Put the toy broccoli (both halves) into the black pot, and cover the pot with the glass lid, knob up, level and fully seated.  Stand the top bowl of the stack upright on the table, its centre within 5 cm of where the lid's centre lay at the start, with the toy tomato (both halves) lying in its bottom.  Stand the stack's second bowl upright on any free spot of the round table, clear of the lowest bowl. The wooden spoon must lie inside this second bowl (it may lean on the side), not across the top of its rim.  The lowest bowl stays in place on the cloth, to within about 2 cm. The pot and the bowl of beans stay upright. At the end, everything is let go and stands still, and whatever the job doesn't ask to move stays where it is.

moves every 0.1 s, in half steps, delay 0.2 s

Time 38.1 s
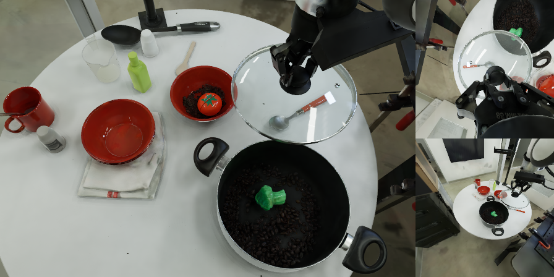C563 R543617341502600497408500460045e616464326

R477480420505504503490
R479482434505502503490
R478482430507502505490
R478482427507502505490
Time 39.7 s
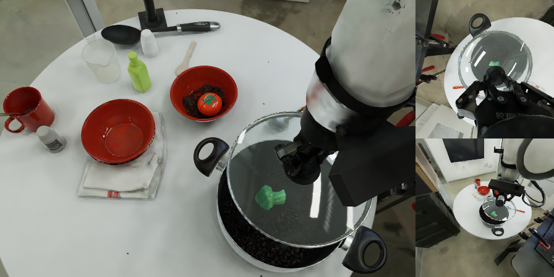C563 R540615297500600498408499460045e615464313

R472508482
R473512486
R471514487
R470516486
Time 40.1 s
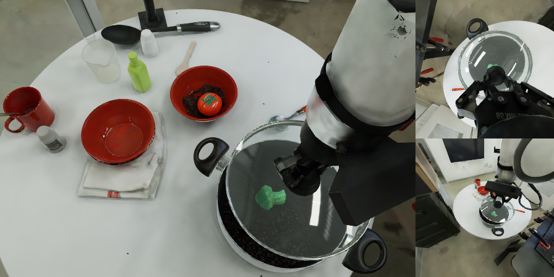C563 R540616294500600498408500460045e614465312

R467514486
R467508489504504502490
R467504491504504505490
R468500493504504505490
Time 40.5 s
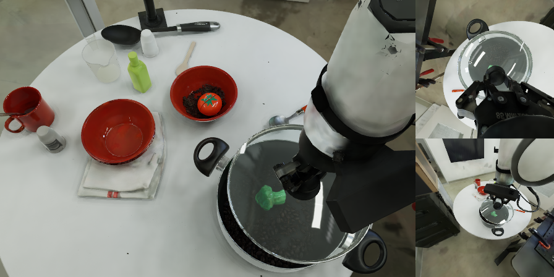C563 R540619293502600498408501460045e612466311

R469498494504502505490
R469498494504502505490
R472498495
R480500498
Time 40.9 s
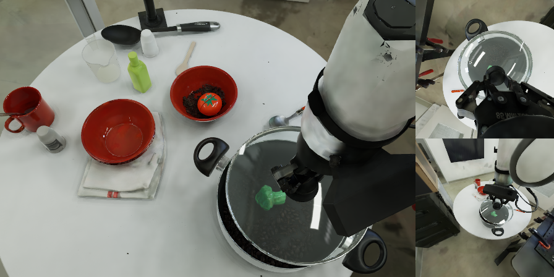C563 R539619292502600499408501460045e611466311

R490502501
R498502504
R503502503
R503500503
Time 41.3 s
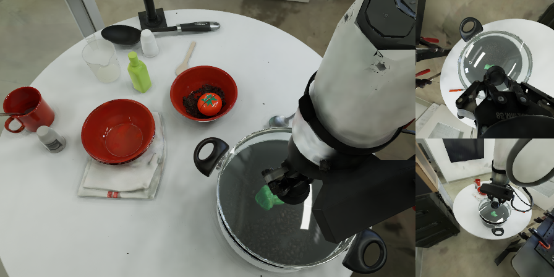C563 R536619291500600500408500461045e610467311

hold
R503496500
R503496500
R502514499
R502528499
R502530499
R499536498
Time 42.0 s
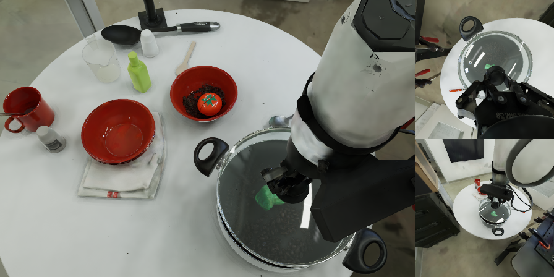C563 R536620292500600500408500461045e609468310

R496536498
R493532498
R493530498
R493526498
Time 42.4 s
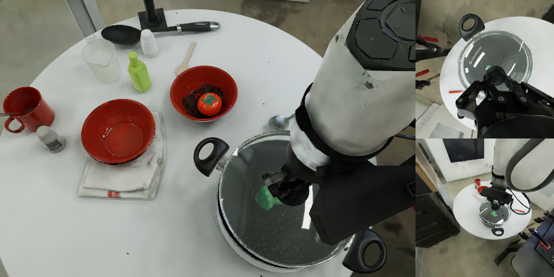C563 R537624292501600500408501461045e606470310

R493522498
R493520498
R493518498
R493516498
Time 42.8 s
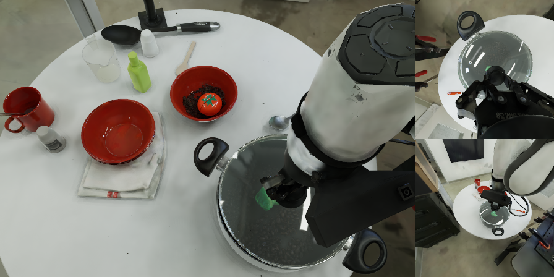C563 R537627292501600500408501461045e604471309

R496514498
R496510498
R496508498
R496506498
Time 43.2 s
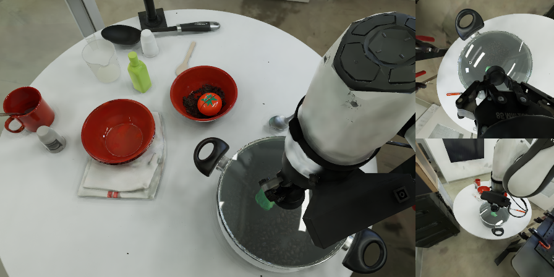C563 R536629292501600500408501461045e602473309

R496504498
R497504500
hold
hold
